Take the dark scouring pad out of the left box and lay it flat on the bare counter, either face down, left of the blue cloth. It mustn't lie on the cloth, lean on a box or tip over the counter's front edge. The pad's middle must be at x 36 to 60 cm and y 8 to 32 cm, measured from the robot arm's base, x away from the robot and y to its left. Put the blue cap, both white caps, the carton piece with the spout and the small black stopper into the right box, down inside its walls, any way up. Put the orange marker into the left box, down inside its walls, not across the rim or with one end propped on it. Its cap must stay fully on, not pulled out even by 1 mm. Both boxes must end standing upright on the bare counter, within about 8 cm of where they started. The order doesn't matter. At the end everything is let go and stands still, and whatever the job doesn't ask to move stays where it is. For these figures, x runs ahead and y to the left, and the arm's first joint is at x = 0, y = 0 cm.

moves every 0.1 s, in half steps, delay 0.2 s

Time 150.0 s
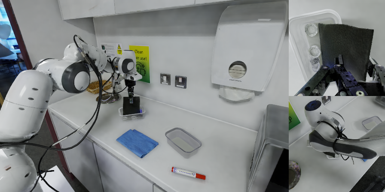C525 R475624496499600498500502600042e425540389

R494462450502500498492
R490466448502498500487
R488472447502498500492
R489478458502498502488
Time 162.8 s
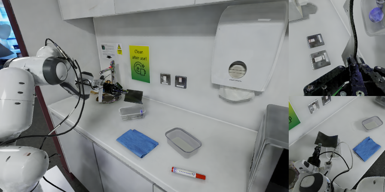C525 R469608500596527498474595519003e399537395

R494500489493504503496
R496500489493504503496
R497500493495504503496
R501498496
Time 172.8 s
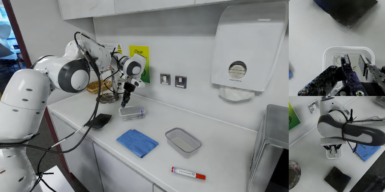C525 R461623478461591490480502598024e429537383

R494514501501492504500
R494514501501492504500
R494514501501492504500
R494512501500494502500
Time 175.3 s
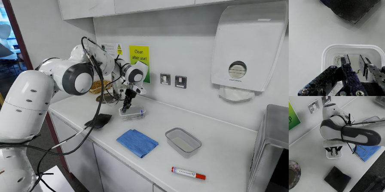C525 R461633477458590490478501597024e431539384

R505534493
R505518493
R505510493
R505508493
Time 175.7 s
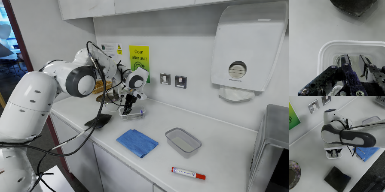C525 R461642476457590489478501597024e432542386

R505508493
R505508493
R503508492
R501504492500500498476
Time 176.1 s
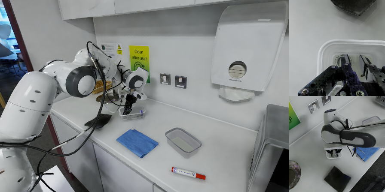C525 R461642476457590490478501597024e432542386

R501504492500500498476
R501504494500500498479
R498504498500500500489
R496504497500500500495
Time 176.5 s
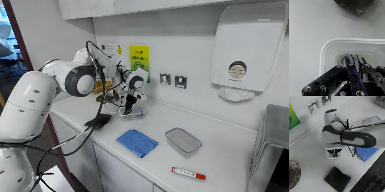C525 R462642476459590490478500597008e432541385

R496504497500500502495
R496504497498500502495
R496504497
R496504497
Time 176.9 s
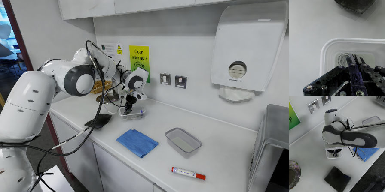C525 R462642476459591491478500597005e432541385

R496504497
R496504497
R498498500
R498492500
R500480500
R502470500
R506446501
R511422506
R517396511
R520378513
R516402513
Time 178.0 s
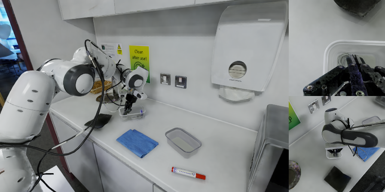C525 R462639475458590489477501597005e432540384

R512430512
R509458509
R507472509
R505476509
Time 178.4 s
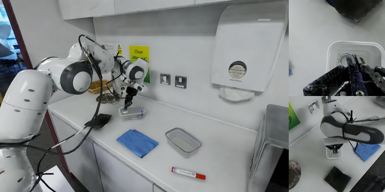C525 R464629475459591490476500597005e431538383

R505476509
R506478511
R504484511
R503492509
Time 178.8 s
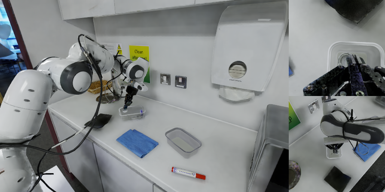C525 R464627475459590489476501597005e431538383

R501500506
R499504506
R499504504
R497502504
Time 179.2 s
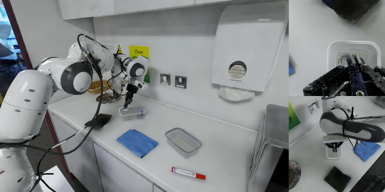C525 R465625476459591490478501597005e431539384

hold
R498498500
hold
hold
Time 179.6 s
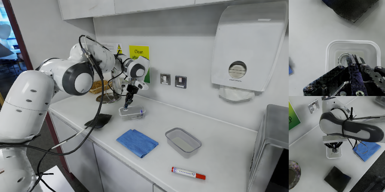C525 R465626476458590490478501597005e431539384

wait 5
R522498479503498496495
R543498458503498492495
R548498455503498492495
R560498441504496488495
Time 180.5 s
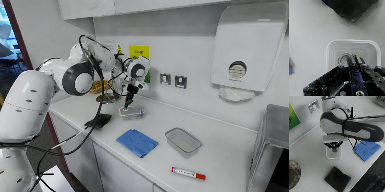C525 R466626476458590490478501598005e432539383

R565500433504496486495
R572502426504494485495
R557502436504494486495
R557502436504494485495
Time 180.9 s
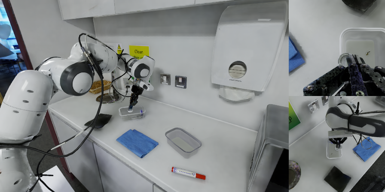C525 R474625469460591491480501598005e433538380

R561504433504492485495
R568504428503492482495
R556502438503492484495
R559502436504492485495
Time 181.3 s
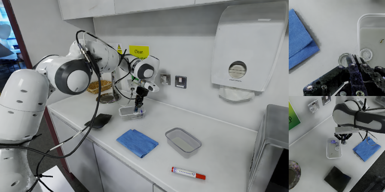C525 R484625462464593492480500598005e434535377

R561502433504492485495
R569502426504492485495
R557502436504494486495
R557502436504494486495
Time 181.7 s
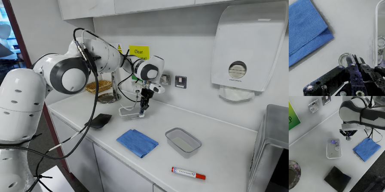C525 R492625455468595493480500598005e434533374

R561500435503492484495
R568500428503492482495
R556500440503492484495
R556500438502492486495
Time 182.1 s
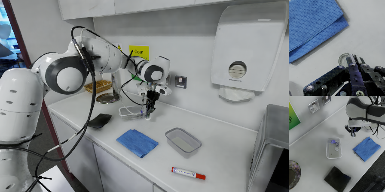C525 R502625445473596495481500598005e435532370

R561500435503492484495
R568500430503492484495
R556500438502492486495
R556500438502492486495
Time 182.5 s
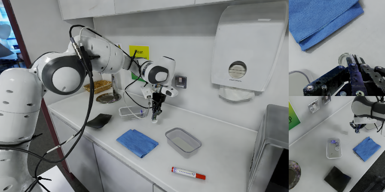C525 R510625439477597495481500598005e435531368

R561500437503492484495
R568498430503490484495
R554498440502490486495
R556498438502492486495
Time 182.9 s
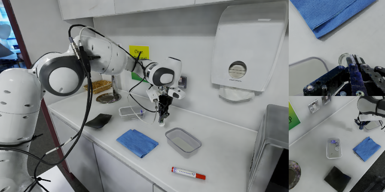C525 R521625430482598496481500598005e437531366

R561498437503492484495
R570498432503492484495
R556500440502492486495
R558500440500490486495
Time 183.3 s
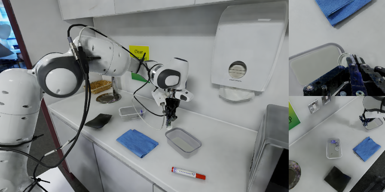C525 R530624421486599498481499598005e438531363

R562502441500490486495
R564502441500490486495
R561504445500492486495
R546506463500492488495
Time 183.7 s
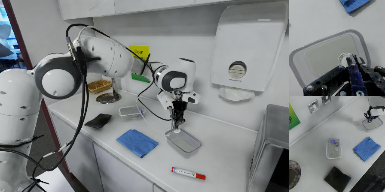C525 R538624413491600499481499598005e440531361

R543506470500492490495
R538508476500490490495
R540506476500490490495
R541506474499490492495
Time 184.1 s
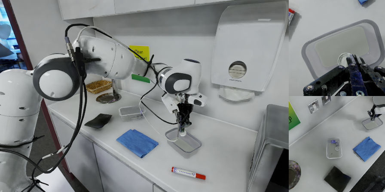C525 R543624407494600500481499598005e441531359

R538506476497492491495
R538504480497492491495
R537504484497492491495
R537504484499490492495
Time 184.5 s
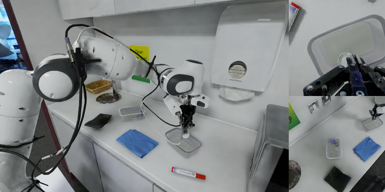C525 R546624404495600501481499598005e441531358

R535504483499490492495
R530504487499492492495
R526504490499492494495
R523504494497492493495
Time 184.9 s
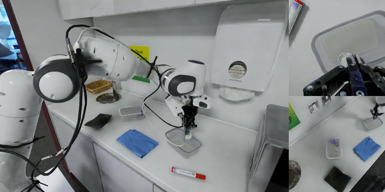C525 R548624403497600501481499598005e442532358

R523504496497492493495
R521504495497492493495
R521504495497492493495
R517504497499492496495
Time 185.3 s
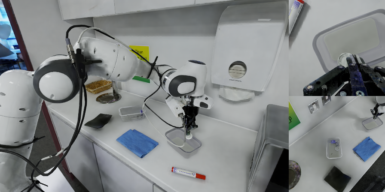C525 R549624402497600501481499598005e442532358

R512504498499494496495
R506502499
hold
hold
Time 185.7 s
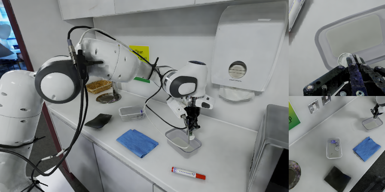C525 R551624402499600500478500597005e443532358

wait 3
R496524497
R494544497
R492546497
R490554496
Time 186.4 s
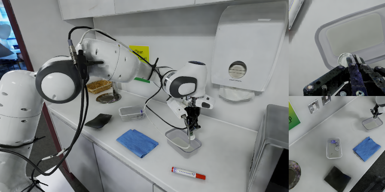C525 R552625402500600500477500597004e443533359

R490550496
R490546496
R490540498
R492530499
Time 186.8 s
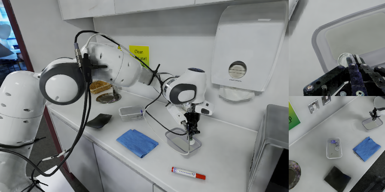C525 R552632401500600500477500597004e445534359

R492524499
R492522499
R490522498
R490524498
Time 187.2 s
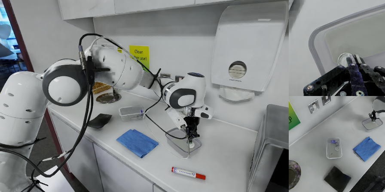C525 R552637401500600499477501597004e446535360

R490522498
R490520498
R490514500
R490510500
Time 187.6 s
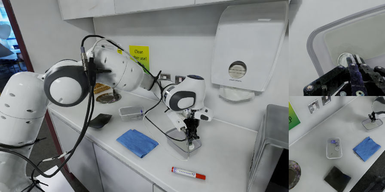C525 R552639401500600499477501597004e446536360

R490506500502502502516
R492504499502502502516
R492504499502502502515
R492504499502502502505
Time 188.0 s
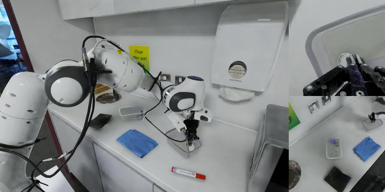C525 R552640401500600499477501597010e446536360

R492504499
R494502501
R496498501
R498496502
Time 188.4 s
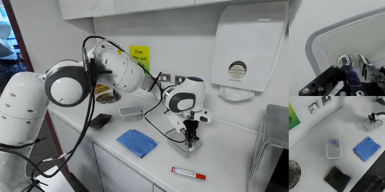C525 R551641401499600499477501597021e446536360

R498496502
R498496502
R497496504
R497496504
R498496502
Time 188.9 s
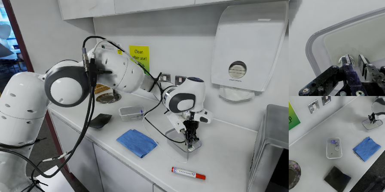C525 R551641401499600499477500597021e446536360

R498496502
hold
hold
hold
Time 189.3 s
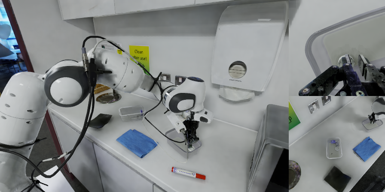C525 R551641401499600500478500598021e446536360

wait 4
R500468500
R500436500
R489404508498506498500
R479384517496512497500
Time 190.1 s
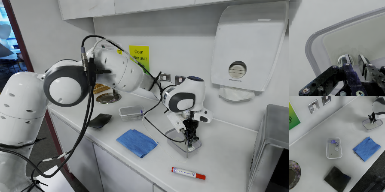C525 R551639401500600500478499597021e445535359

R460408536493524495500
R445440550491534494500
R446474544489532494500
R441498539485534494500
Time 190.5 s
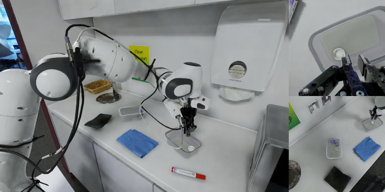C525 R548624405502600502485498599021e440530358

R441506537483538491500
R455506527485534490500
R452504533486536488500
R450502535488538486500
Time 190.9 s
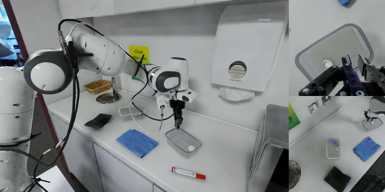C525 R538623415503600498502502600021e434527361

R461500528488534486500
R456498534488536486500
R454498537488538486500
R463498531488534486500
